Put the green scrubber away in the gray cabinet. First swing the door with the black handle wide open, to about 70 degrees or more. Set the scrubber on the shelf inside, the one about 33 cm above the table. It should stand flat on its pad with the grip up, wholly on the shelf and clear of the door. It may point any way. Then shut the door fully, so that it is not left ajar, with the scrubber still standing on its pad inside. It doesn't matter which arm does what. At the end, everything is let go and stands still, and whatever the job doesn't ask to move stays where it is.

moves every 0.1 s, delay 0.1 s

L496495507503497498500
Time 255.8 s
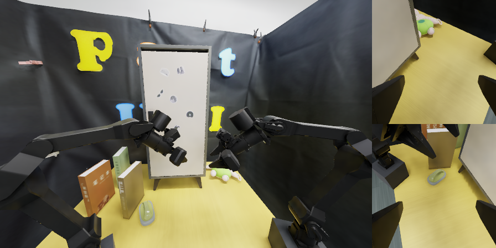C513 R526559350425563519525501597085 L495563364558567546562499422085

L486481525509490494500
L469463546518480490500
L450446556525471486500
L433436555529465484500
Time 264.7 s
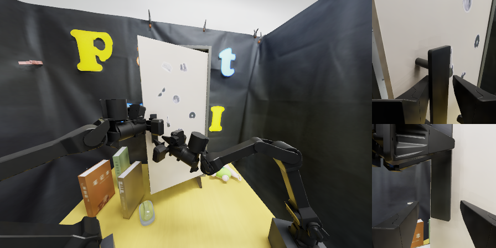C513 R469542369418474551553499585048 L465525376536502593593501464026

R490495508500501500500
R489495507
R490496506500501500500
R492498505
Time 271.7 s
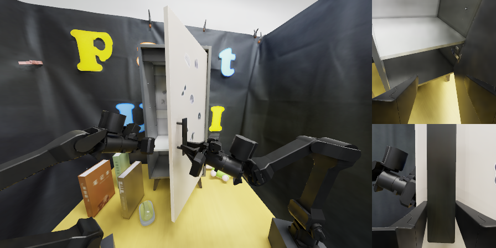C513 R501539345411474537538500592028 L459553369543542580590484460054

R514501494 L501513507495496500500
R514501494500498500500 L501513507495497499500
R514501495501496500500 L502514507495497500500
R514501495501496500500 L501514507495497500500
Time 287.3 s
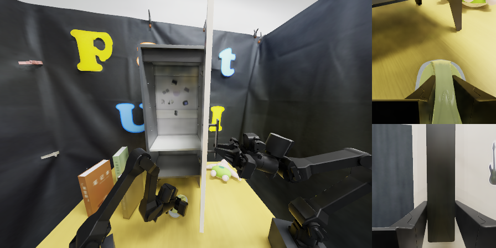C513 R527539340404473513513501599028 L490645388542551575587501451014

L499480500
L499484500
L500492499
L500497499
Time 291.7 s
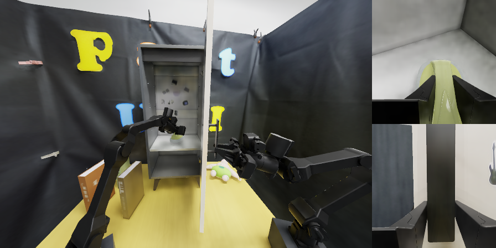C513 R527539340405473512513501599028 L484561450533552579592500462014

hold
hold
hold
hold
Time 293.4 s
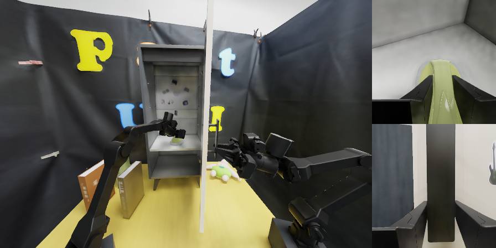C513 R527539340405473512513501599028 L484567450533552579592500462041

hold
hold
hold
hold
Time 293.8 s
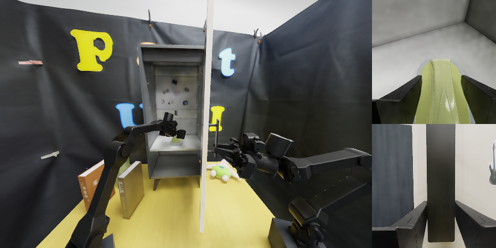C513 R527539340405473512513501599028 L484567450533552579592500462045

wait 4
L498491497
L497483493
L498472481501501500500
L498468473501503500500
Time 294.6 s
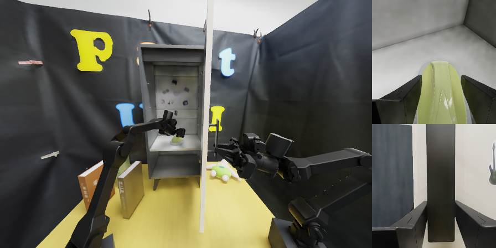C513 R527539340405473512513501599028 L483561447533551579592500462045

L500467465501504499500
L500468462501504499500
L501468461502504499500
L501468461502505499500
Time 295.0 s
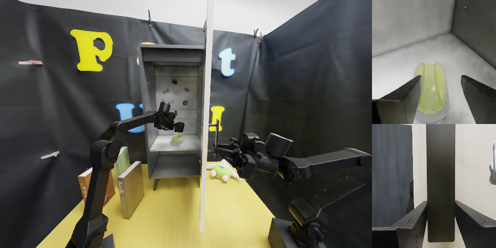C513 R527539340405473512513501599028 L483547432538549579590500457045

L501469462502505499500
L501468461502504499500
L500468461502504499500
L500468461502504499500
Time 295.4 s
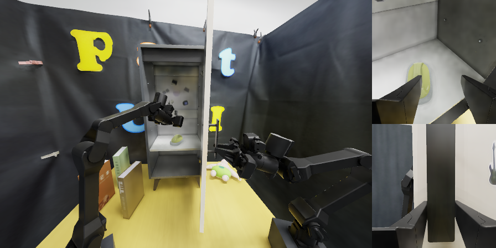C513 R527539340405473512513501599028 L484536419543547577587500451045

L501468462502504499500
L501470464502504499500
L500476471501503500500
L500482479501502500500
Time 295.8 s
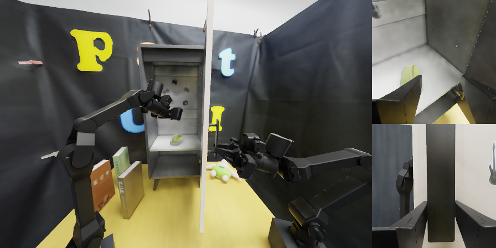C513 R527539340405473512513501599028 L485523404548544576585500447045

L500491489
L500498497
hold
hold
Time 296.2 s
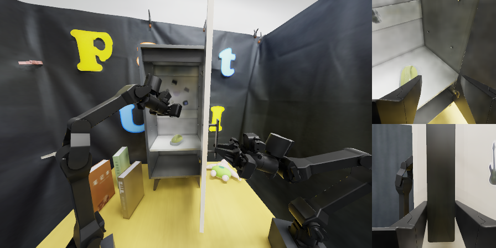C513 R527539340405473512513501599028 L485520400549544576584501446045

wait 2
R494500499500501500500 L495499498
R488500500500504500500 L490499496500499499500
R485500500500505500500 L486498495501498499500
R485500501500505500500 L487499495501497499500
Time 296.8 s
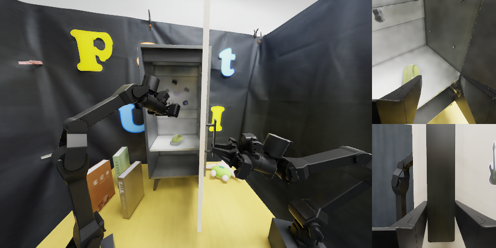C513 R525539340405473516516501599028 L482520400548543576585500447045

R485500501500504500500 L487499495
R485500502500505499500 L487500495501498500500
R485500502500505499500 L486500494501498500500
R485499502500505500500 L487500494501498499500
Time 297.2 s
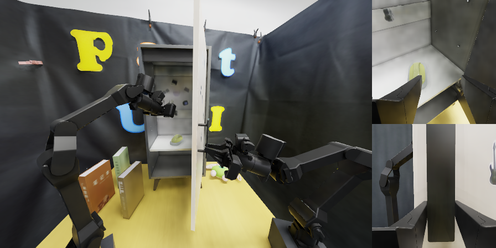C513 R518539340406474523524501597028 L476519397545542579587500450045

R486500502500505500500 L487500494501498499500
R486500503500505500500 L487500494501497499500
R486499503501505500500 L488501493
R485500503501505500500 L488501494501498500500
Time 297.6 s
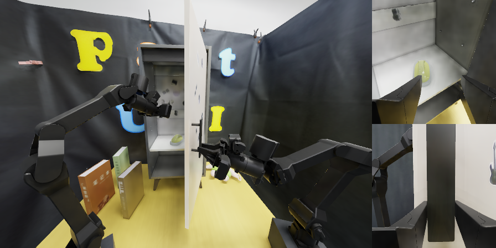C513 R513539341408474529530501595028 L471519395544540581588500452045

R485499503500505500500 L487501494501497500500
R486499504500505500500 L488501494501497500500
R486499504500503500500 L487501493502498499500
R486500504500502500500 L488503493501498499500
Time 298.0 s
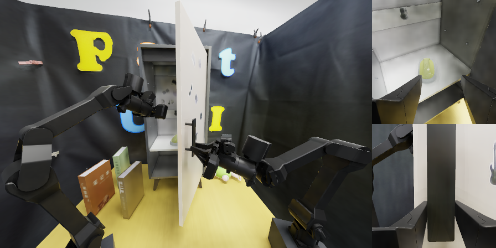C513 R506539343410474536537500593028 L466520392540539583590500456045

R486499505 L488503493501498499500
R486499505500502500500 L489503493501498500500
R486499506 L487503493501497500500
R487499506 L488503493501497500500
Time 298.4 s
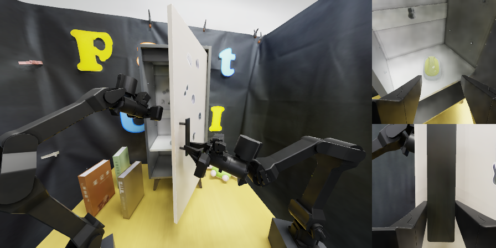C513 R501539345411474538539500592028 L461521389538537585591500459045

R486499506501501500500 L488503492501497499500
R486499506 L489504493
R487499506500502500500 L489504492501498499500
R487498507 L489505492502497500500
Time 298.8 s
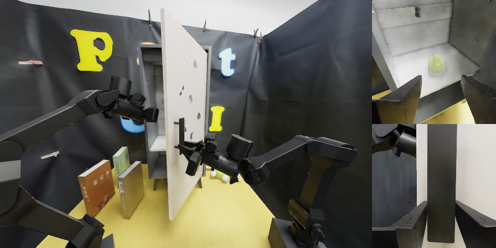C513 R496539347411474538540499592029 L457522386536536586592500462045

R487498507 L489504492502497500500
R487499507500501501500 L489505493
R488498507500502501500 L489505492501498499500
R487499508 L490506492501497499500
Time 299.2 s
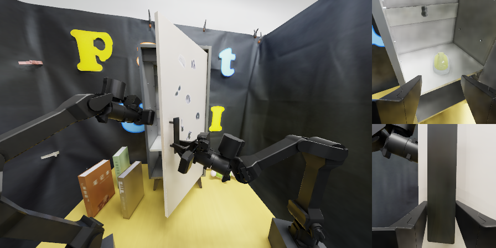C513 R490539349412474540542500591028 L452524383533534588594500465045

R487499508500502500500 L490507493501497500500
R488499508 L489506492501497500500
R488499508500502500500 L490507492501498499500
R488498509 L490507492501498499500
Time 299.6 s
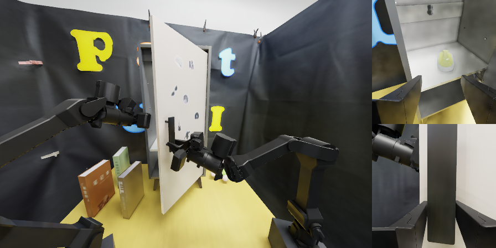C513 R486539352413474542544499590028 L448526380529533590595500469045

R488499509500502500500 L490507492501497500500
R488499510 L490507492501497500500
R488499509500502500500 L491508493502497500500
R489499509 L491508493502497500500
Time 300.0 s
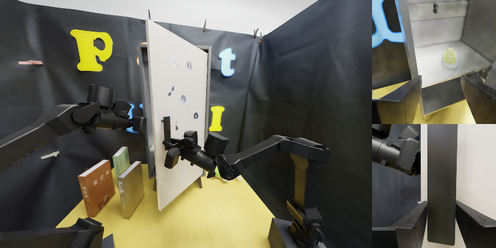C513 R481539355414474544546499589028 L444529377526531591596500472045

R489499510500502500500 L491509492
R489498510 L491508492501498499500
R489498511500502501500 L492508492501497499500
R489499511 L492509493501497500500
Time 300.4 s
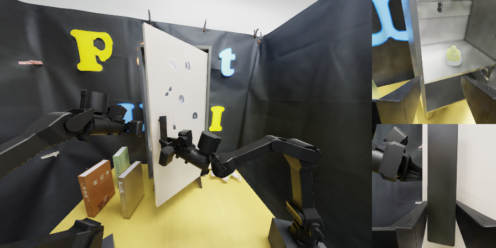C513 R475539360415475546548499588028 L440533373523529593597500476045

R490499511500502500500 L495505496
R490500511 L499502499
R490500512500502500500
R490499512500503500500
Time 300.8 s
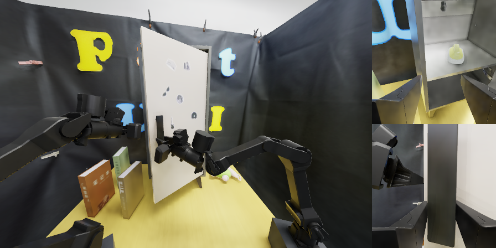C513 R471539364416474548550499587028 L439534372522529593597500477045

R490499512
R491499512500502500500
R491499512
R491499512500502500500
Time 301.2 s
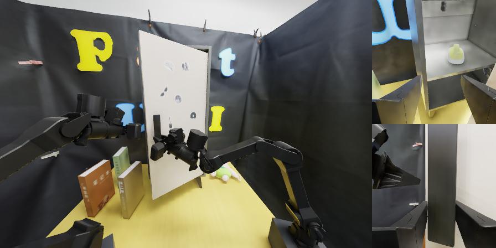C513 R467539368417475550552499585028 L439534372522529593597500477045

R491500513
R491500512500502500500
R495499508
R496499508
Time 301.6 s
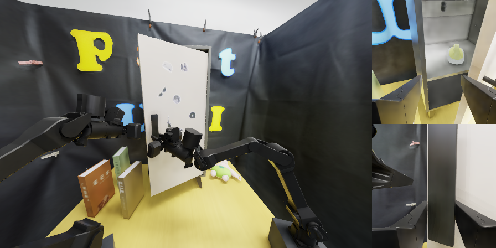C513 R464539372418475552554499584028 L439534372522529593597500477045

R495500509500502500500
R495499509
R497499504500501501535
R500499502500500501535
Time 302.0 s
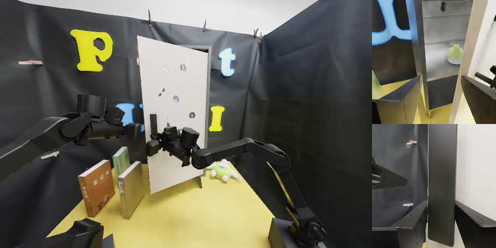C513 R462539375419475553555499583038 L439534372522529593597500477045

R501500501500500500523
R501500501
hold
R501498502
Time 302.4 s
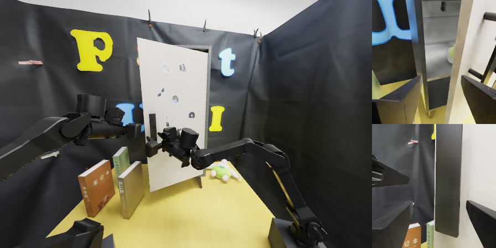C513 R462540374419475553555499584062 L439534372522529593597500477045

hold
hold
hold
hold
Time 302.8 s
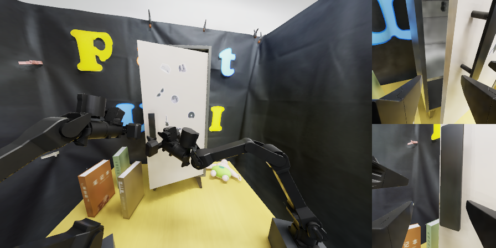C513 R462539374419475553555499584062 L439534372522529593597500477045

R503502498
R506503497
R506503496
R505502496
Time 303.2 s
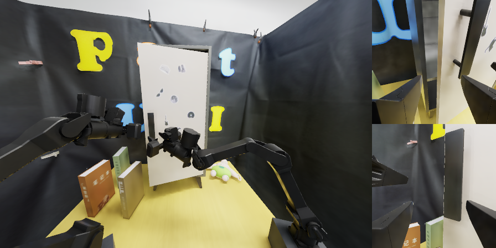C513 R463540373419475553555499584062 L439534372522529593597500477045

R504502496500499500500
R504502496
R504502497
R504501497
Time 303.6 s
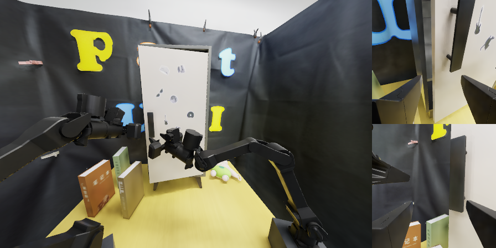C513 R465541372419475553555499584062 L439534372522529593597500477045

R503500497
R503501497
R504502498500499500500
R504501497
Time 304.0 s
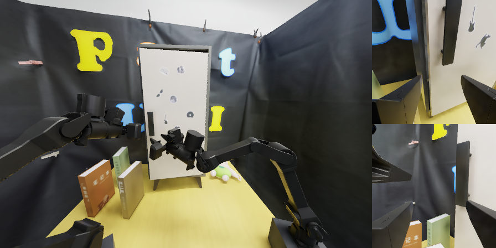C513 R467541371418475552554499584062 L439534372522529593597500477045

R502500498
R502501498
R503502498
R503502497
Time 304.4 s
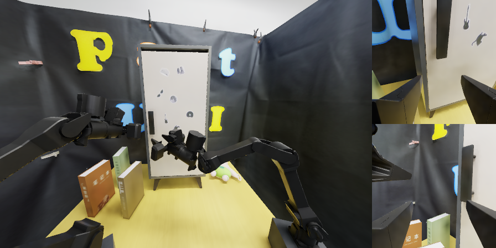C513 R468542371418475552554499584062 L439534372522529593597500477045

R503501497
R504500497
R503501498
hold
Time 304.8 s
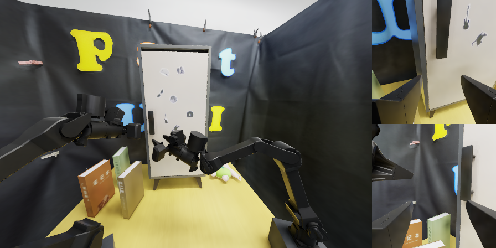C513 R469542370418475552554499584062 L439534372522529593597500477045

hold
hold
hold
hold
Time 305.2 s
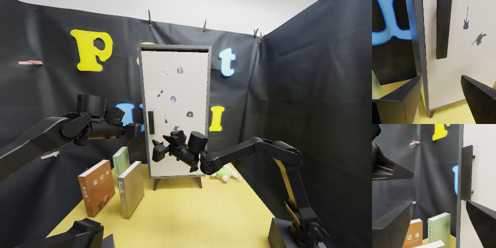C513 R469542369418475552553499584062 L439534372522529593597500477045

hold
hold
hold
hold
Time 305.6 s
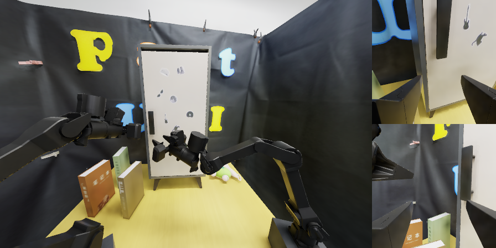C513 R469542369418475552553499584062 L439534372522529593597500477045

hold
hold
hold
hold
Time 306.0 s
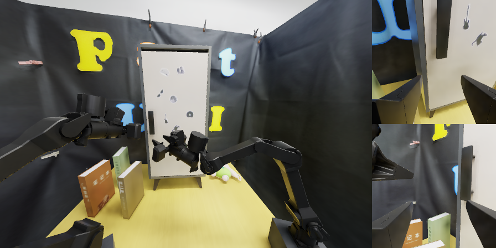C513 R469542369418475552553499584062 L439534372522529593597500477045

done
